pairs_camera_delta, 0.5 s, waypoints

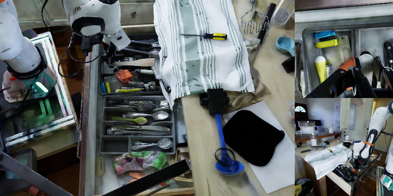R -158 -157 1087, -8 50 86, 1 -86 51, 27. Camera 808, 0 -46 -89

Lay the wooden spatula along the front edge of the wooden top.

position x=+11 y=-11 z=-146 rotation rx=+3.9 ry=+13.3 rz=+23.5 grip=-27
